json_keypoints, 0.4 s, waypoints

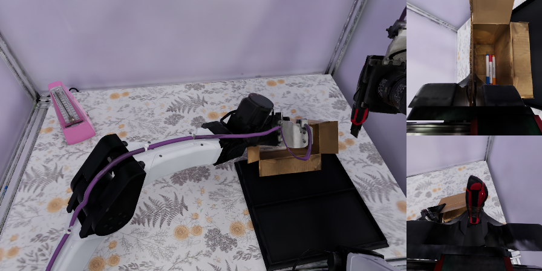R 303 -385 313, 84 -21 -50, -24 -97 1, 35. L 379 -231 149, 46 -78 -43, -69 -1 -73, 3. Camera -105 -3 718, 63 -5 -77, -9 -100 -1
{"right": {"points": [201.7, -359.4, 372.4, 309.1, -358.5, 312.3, 296.0, -411.5, 312.8]}, "left": {"points": [323.7, -138.0, 200.1, 371.5, -231.1, 140.3, 387.1, -231.0, 156.8]}}

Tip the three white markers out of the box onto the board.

{"right": {"points": [201.6, -359.3, 372.4, 304.9, -375.4, 312.5, 300.0, -394.8, 312.7]}, "left": {"points": [311.1, -139.7, 204.4, 373.8, -233.4, 161.8, 384.0, -232.2, 179.0]}}
